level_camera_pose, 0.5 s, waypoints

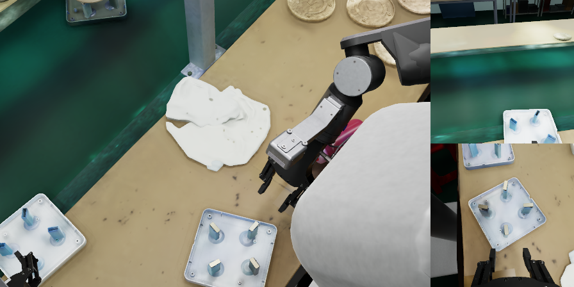R 105 857 384, -44 79 -43, -69 0 72, 40. L -327 803 226, -58 56 59, 72 2 69, 70. Camera 962, 0 87 49, 100 0 0
R526714346456579457431500572040 L418701307442556559572502569070

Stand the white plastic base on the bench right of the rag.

R525716344456579457430500572040
